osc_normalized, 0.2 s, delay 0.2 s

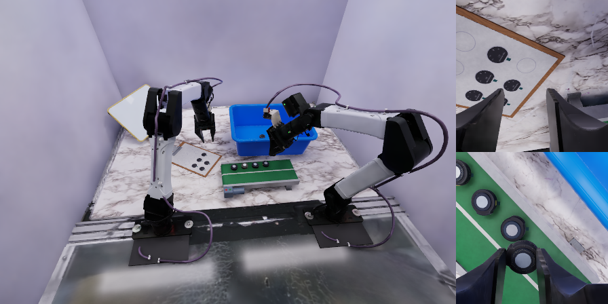R 238 -123 124, 34 53 -77, 74 -66 -13, 28. L 375 139 91, 14 -15 -98, 1 -99 15, 39. Camera -386 112 710, 73 -6 -68, -8 -100 0

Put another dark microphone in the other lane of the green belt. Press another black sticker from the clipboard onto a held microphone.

[-0.012, -0.012, -0.069, -0.032, -0.013, 0.016, 0.67, 0.010, 0.007, -0.039, 0.030, 0.034, 0.034, 0.10]
